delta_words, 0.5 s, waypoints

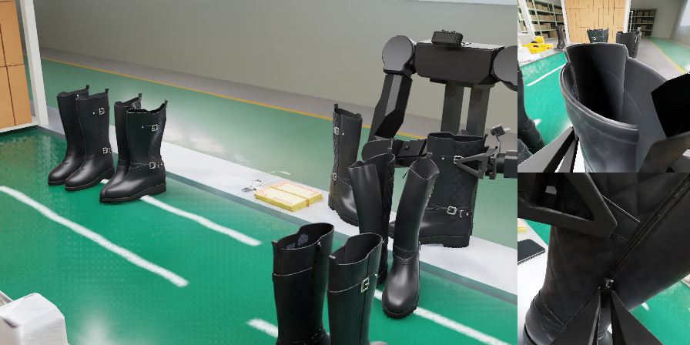R 540 571 1560, -18 14 -97, -88 -47 9, 10. L 561 514 1509, -88 8 47, 47 -1 88, 52. Base. Camera 769, 0 34 94, 100 0 0

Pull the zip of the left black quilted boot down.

R right 3 down 25 away 1 tipaway 2 close 10 L right 1 up 1 away 2 cw 1 tipright 1 close 40 B500500500
